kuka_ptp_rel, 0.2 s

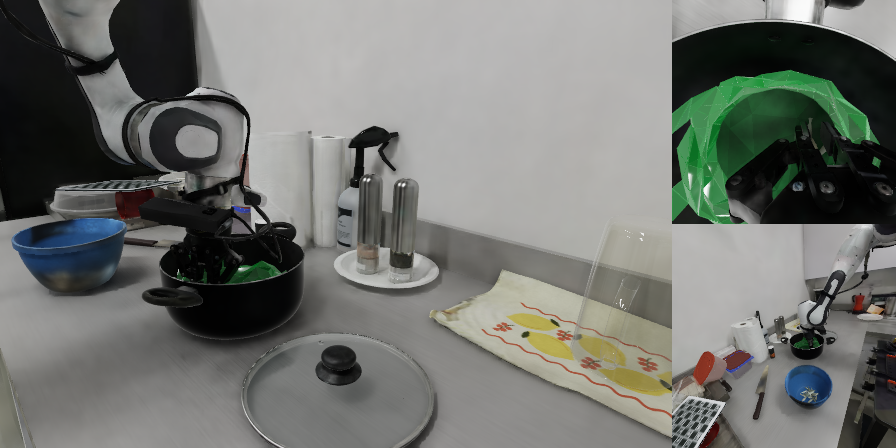R joints -9 38 10 -117 -14 146 -17, 539 23 35, -16 -1 -99, -48 87 7, 21. Camera 239 -596 368, 68 68 -29, 71 -70 2

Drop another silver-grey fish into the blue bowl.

PTP_REL {A1 0.66, A2 0.38, A3 -0.54, A4 0.47, A5 0.30, A6 -0.30, A7 -0.08}
GRIP(20.2)
